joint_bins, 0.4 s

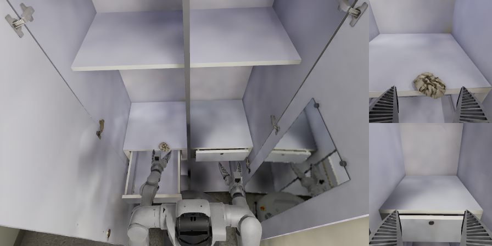R joints -142 4 8 -167 4 -24 7, 363 -254 163, 94 1 -34, 1 -100 1, 119. L joints 97 12 1 -146 -20 57 13, 509 206 62, 86 -6 -50, -6 -100 1, 119. Camera -144 10 1375, 57 2 -82, -1 -100 -3

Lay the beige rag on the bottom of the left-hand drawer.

128 128 128 128 128 128 128 253 111 134 126 146 125 132 118 255
